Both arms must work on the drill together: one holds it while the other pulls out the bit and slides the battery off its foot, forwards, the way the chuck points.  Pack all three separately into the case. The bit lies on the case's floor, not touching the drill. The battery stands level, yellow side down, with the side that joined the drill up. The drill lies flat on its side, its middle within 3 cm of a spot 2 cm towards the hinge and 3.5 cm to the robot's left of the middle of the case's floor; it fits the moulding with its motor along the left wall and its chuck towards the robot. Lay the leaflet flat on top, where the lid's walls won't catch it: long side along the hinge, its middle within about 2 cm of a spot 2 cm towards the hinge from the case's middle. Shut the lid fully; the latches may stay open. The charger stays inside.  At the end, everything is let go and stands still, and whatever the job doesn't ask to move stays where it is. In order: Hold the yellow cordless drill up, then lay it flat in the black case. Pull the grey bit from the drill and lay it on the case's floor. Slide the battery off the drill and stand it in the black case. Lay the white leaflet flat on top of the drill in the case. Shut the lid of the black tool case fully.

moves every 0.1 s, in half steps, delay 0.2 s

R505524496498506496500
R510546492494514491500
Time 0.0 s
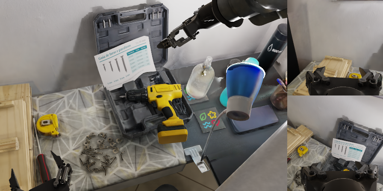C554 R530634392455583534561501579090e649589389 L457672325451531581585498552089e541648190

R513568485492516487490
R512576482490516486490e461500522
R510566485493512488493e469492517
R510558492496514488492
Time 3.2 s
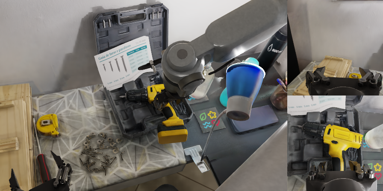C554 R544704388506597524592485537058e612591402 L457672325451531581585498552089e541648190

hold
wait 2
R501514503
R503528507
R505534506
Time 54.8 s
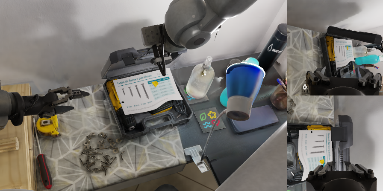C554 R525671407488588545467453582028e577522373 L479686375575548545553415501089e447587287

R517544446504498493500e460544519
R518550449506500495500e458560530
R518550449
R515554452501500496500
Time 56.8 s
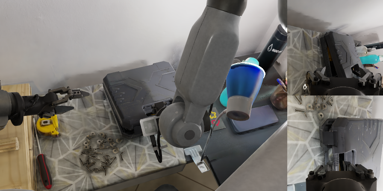C554 R534709380496584554468448579028e556572388 L479686375575548545553415501089e447587287

R498510499e504518505
R498508499e505520506
R499508497
R498504499
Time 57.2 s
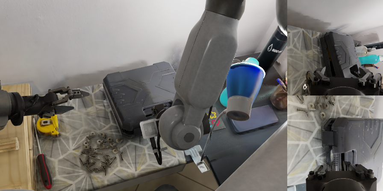C554 R534711379496584554468448579028e556574388 L479686375575548545553415501089e447587287

hold
hold
hold
hold
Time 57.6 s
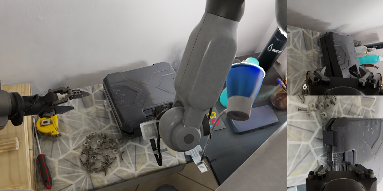C554 R535712379496584554468448579028e556576389 L479686375575548545553415501089e447587287

R499500497
R502498494
R502496489
R503492485
R499482480
R496470481
R487454487501500498504
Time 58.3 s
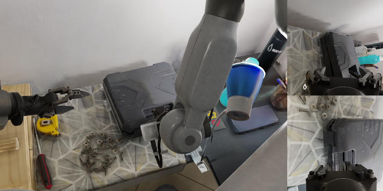C554 R535711377496584555468447579028e556575388 L479686375575548545553415501089e447587287

R484444492
R478440500500498500517
R480438508499498502515
R484438516499500502528
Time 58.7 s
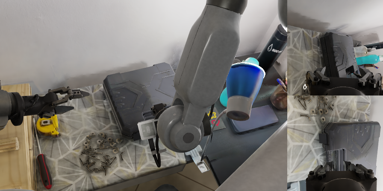C554 R532702375497584555468447579032e556569387 L479686375575548545553415501089e447587287

R485438522500502500520
R485442522500502500529e520430489
R484444520500500500520e518430484
R489450519500500500523
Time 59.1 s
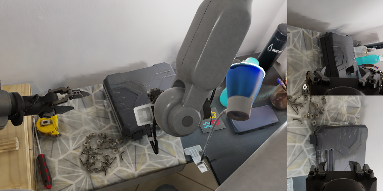C554 R529691378497584554468448579062e560558387 L479686375575548545553415501089e447587287

R493458514500500500514
R498478506500502500508e505468486
R502492501e496480488
R504498501
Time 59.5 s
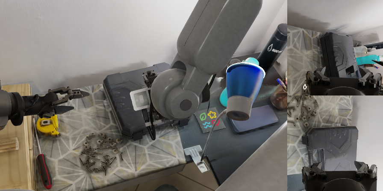C554 R526683381496584554468448579087e563548385 L479686375575548545553415501089e447587287

R506500499
R506502499
R506502499
R506500499
hold
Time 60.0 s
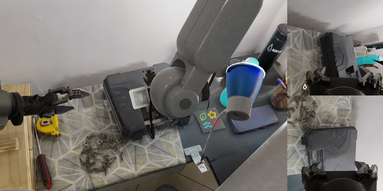C554 R526682382496584555468447579088e563547384 L479686375575548545553415501089e447587287

hold
hold
hold
hold
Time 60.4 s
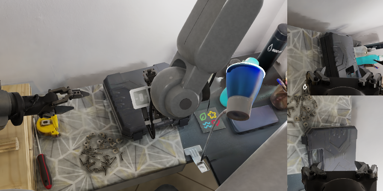C554 R526682382497584555468447579088e563546384 L479686375575548545553415501089e447587287

hold
hold
hold
hold
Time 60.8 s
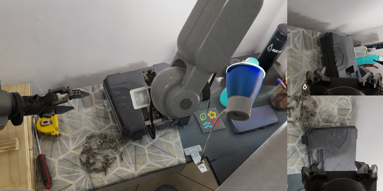C554 R526682381497584554468448579088e563546384 L479686375575548545553415501089e447587287

hold
hold
hold
hold
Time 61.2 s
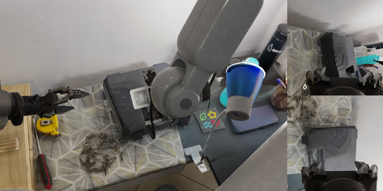C554 R526682381497584554468448579088e563546384 L479686375575548545553415501089e447587287

done
